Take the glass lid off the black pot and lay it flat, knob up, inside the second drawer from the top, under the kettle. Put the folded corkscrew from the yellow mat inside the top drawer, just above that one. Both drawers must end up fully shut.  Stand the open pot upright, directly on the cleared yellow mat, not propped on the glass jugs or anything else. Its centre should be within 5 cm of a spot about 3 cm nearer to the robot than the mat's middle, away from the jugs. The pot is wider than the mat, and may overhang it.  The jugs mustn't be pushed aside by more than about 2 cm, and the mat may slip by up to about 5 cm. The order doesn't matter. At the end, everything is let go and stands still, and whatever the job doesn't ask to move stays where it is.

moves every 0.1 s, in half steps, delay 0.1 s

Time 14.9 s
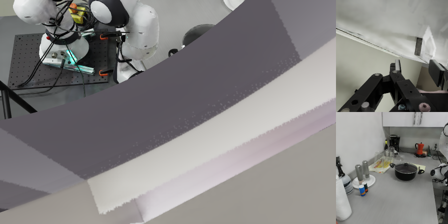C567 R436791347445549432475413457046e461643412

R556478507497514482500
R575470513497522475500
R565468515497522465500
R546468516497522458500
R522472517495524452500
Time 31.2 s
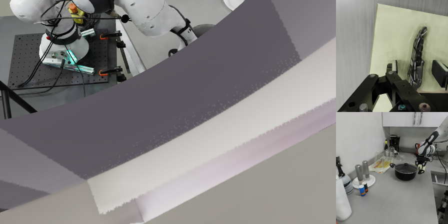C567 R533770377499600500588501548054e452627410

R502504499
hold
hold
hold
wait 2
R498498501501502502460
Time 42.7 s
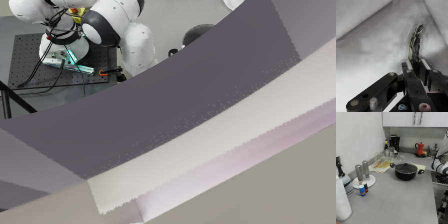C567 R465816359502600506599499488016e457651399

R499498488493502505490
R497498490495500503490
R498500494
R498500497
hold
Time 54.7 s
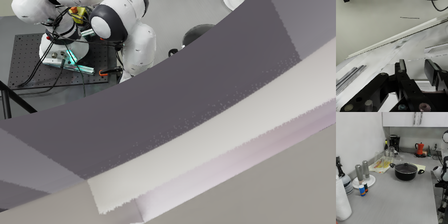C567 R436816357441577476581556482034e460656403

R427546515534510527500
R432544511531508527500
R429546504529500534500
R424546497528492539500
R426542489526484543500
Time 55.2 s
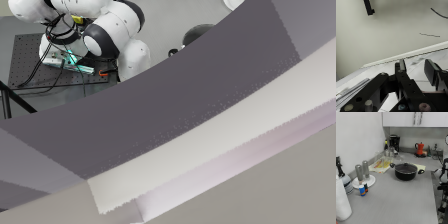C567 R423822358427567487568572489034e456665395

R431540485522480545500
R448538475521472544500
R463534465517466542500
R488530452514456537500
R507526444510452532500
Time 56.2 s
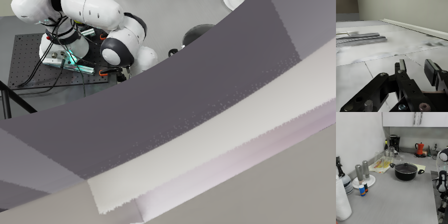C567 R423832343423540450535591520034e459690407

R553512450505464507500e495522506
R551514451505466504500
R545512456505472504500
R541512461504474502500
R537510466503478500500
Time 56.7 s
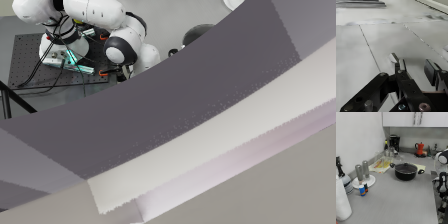C567 R435833336435540435529592527034e459693410

R532510470503480500500e494508492
R524508475503484500500e492506486
R517510478503488500500
R508510484503492498500
R507512485503494498500
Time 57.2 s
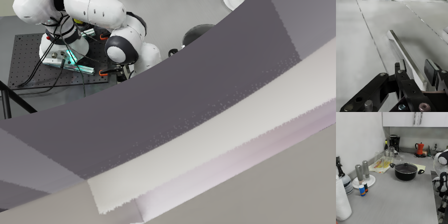C567 R442834332444540427526592531034e459694411

R505512487
R504510485502496499500e488502472
R506510484502494499500e486500470
R496508488
R489506491
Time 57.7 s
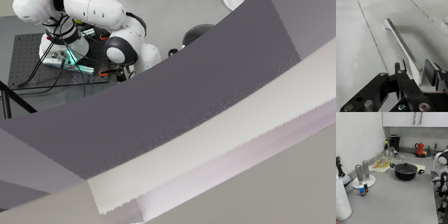C567 R446835330450541424525591533034e459695410

R488502494503506500500
R488502496501506502500
R488502496502506503500
R486500498502506503500
R488500496502504503500
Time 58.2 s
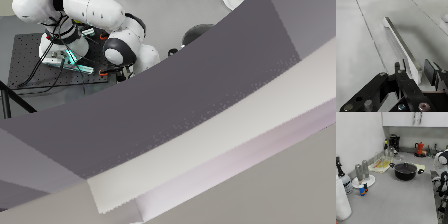C567 R445835330449541424526591532034e458695409

R492500496
R496498498
hold
hold
R502498503
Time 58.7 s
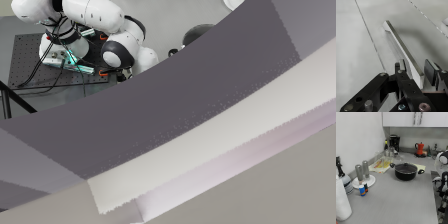C567 R444836329448542425526591533034e457695407

hold
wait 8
R497504492
R498508487
R497510485
R496514481
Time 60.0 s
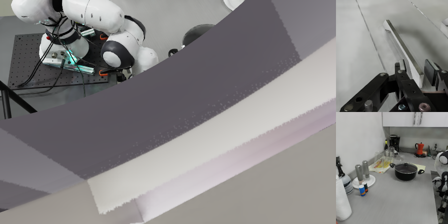C567 R444835329448541425525591533034e457695407

R495518479e480520475
R494522477e475522471
R495526476
R498528472
R498526477
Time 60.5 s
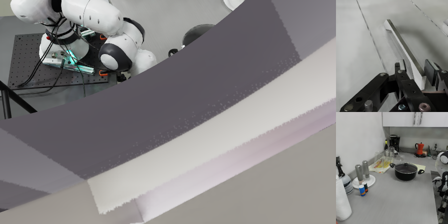C567 R443836327447542426525591533034e456696405

R501522480
R502520486
R502518489
R500518490
R499516491
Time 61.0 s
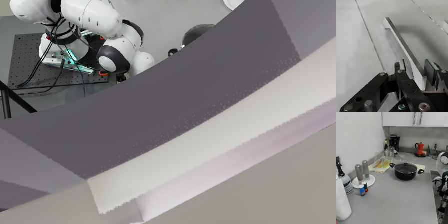C567 R444837325447541426525591533034e454697403

R498516494
R498512497
R502508499
R503502500
hold
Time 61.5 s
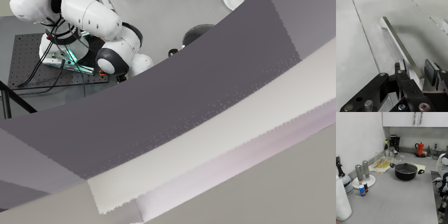C567 R443839324448541425525591533034e453699403

hold
hold
hold
hold
hold
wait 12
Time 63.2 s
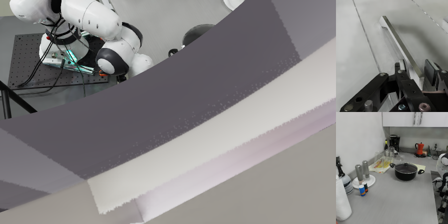C567 R444839324448541425525591533034e453699403

hold
R500502500500500500466
R500502500500500500466
R500502500500500500470
R499500498500500500479
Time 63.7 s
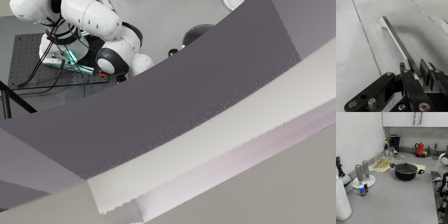C567 R444839325448542426525591534021e453699403

R499500498499500498479
R499500498499500498479
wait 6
R494500509500502500490
R488500521
R479500539500504503490
R468500559500506503490
R461500577501508504490
R458500583501510504490e513480508
R461500577501510504490e508482501
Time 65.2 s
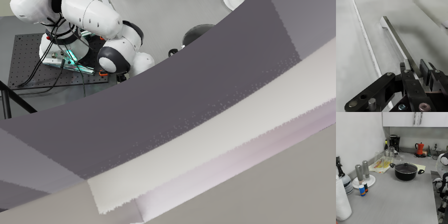C567 R441839330447540425523592533020e454698404

R465500569501510502490
R470500558503510500490
R475500547503510500490
R479500539502510499490
R481500535502510499490
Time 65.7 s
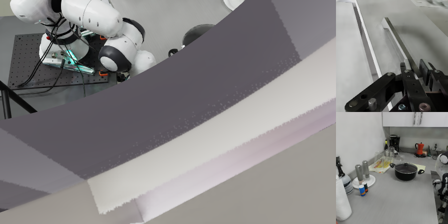C567 R437839338445539426521592533019e456697405

R481500535502510499490
R479500537502510499490
R479500539502510499490
R479500537502510499490
R481500533499508498490e497492490
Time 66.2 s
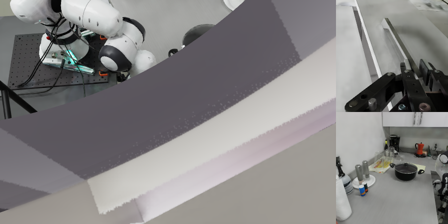C567 R436839340444539427521592533019e456696405

R484500529499508498490e497492490
R486500525500508497490
R488500521500508497490
R488500518500508497490
R490500517500508497490
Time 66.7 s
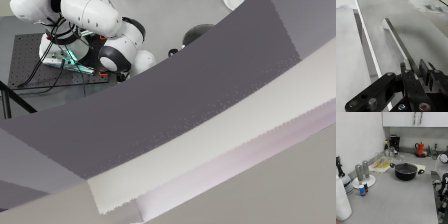C567 R435839342443539427521592533019e456696405

R490500514500508497490
R494500509
R495500503
hold
hold
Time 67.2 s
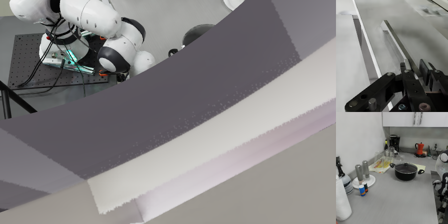C567 R434839344442540429523592532019e456695404

hold
hold
R499500498500500500514
R499500498500500500508
R499500498500500500508
R505500494
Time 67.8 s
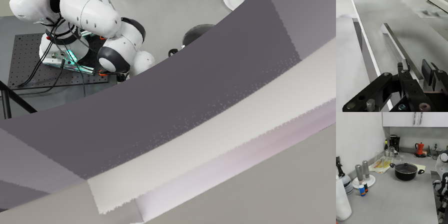C567 R433839345440540430525592531027e456695404

R510502493501494502500
R510502493501494502500
R510504493501494502500
R510504493501494502500
R510504493501494502500
R510504493501494502500
R492496496498502504500
R474488498495512506500
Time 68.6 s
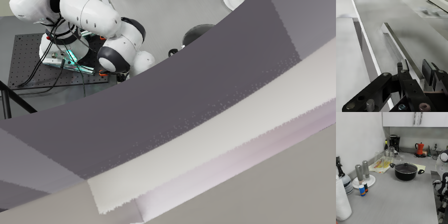C567 R433838344441540430524592532027e456695404

R455472502487524509500
R439460507481534511500
R432432501467536509500
R424404497457536508500
R418376487448534510500
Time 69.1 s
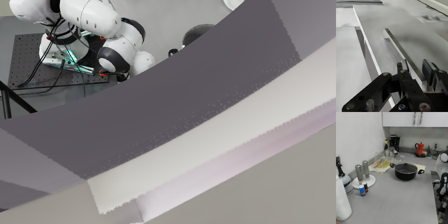C567 R432838345435539435530592524028e455695404

R420376483454528515500
R500500500500500500500
R500500500500500500500
R500500497
hold
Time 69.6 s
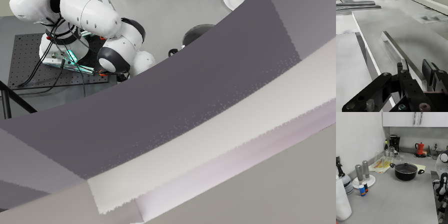C567 R432838345435539435533592522027e455695403

hold
R484500509499508498500
R470500516499516496500
R455488522495522496500
R440476526490528497500
R440448516481526504500
R446422504472520512500
R457404494467516516500
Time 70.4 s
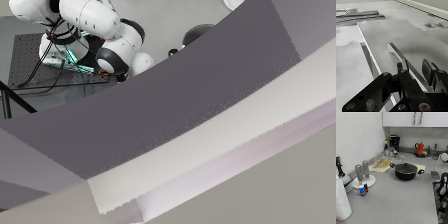C567 R425834346428534439533594514027e455694402

R461396491466514517500
R465394485464514515500
R467392484466516514500
R473396475464516508500
R476400470463516504500
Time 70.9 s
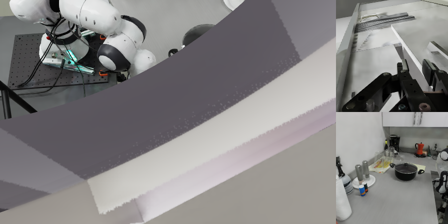C567 R420817340422515440523597494027e457690403

R492418457458510493500
R503434449457504484500
R518464446460498474500
R530490445464492469500
R540526452479490466500
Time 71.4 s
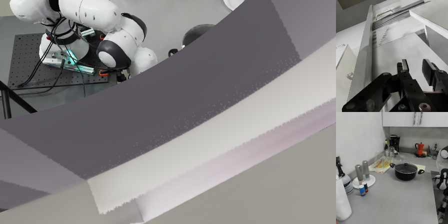C567 R421807329422508438532591472027e457687402

R544554459492490464500e485510479
R539570472505494469500e478512469
R530578484516498474500
R518578495521502478500
R516576501524502483500
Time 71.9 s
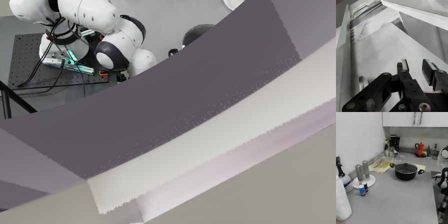C567 R429817323429524434549584478027e456687399

R512568506525504490500
R512562506524504493500
R504546512519504496500
R496534515514504500500
R488522518511506502500
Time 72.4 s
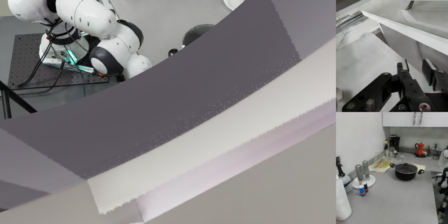C567 R431825324430536439553584488027e453688395

R486518522510506503500
R483516524508506504500
R480512527508508504500
R476510532509510506500e487502482
R473508534510510507500e486500480
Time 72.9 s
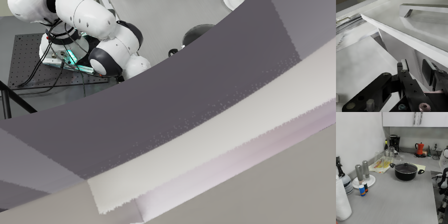C567 R430826327429537440552585491027e452688395

R471504538511512509500
R470500541511512509500
R462502554514514512500
R454502570518516515500
R443504589523518515500
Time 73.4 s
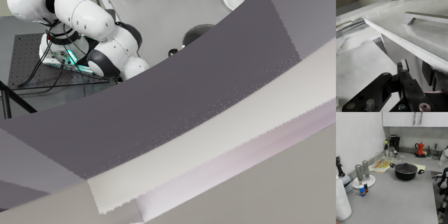C567 R428826329426536444547588494027e451688393

R433506603527522518500
R427506615530524518500
R423506620533524519500
R426506621533524516500
R431504620535524515500
